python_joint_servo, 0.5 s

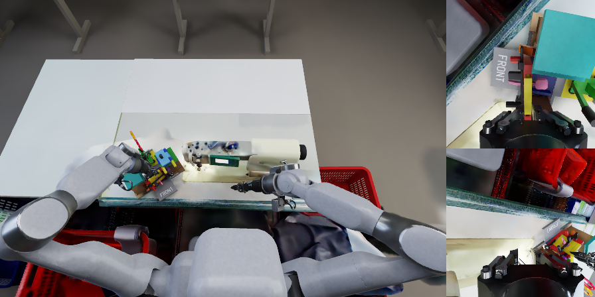R joints -85 -39 54 130 -19 29 -7, 346 -42 208, 17 62 -77, -31 77 55, 21. L joints 83 53 -25 -109 80 -24 -30, 435 315 130, 20 -19 -96, 70 72 0, 12. Camera 59 -20 1171, 43 3 -90, 2 -100 -2
right.servo_j([-1.490, -0.683, 0.947, 2.262, -0.339, 0.505, -0.120])
right.gripper.move(0.021)
left.servo_j([1.450, 0.926, -0.432, -1.894, 1.397, -0.424, -0.516])
left.gripper.move(0.012)

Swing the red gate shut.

left.servo_j([1.487, 0.926, -0.442, -1.833, 1.513, -0.351, -0.628])
left.gripper.move(0.000)
